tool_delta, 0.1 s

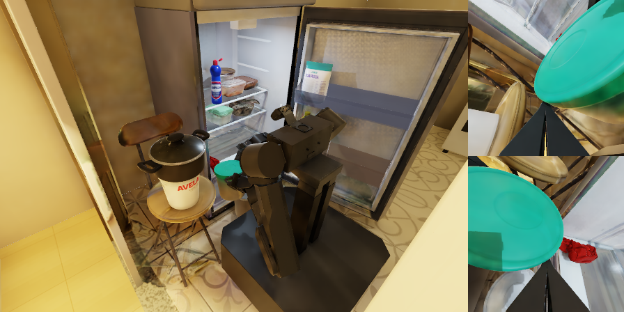R 2 768 1067, -75 55 -37, -61 -37 70, 0. L -36 753 893, -71 31 63, 59 75 29, 0. Camera 1224, 0 56 83, 100 0 0

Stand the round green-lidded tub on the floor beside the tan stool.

R524485515507505497500 L497502498498501499500
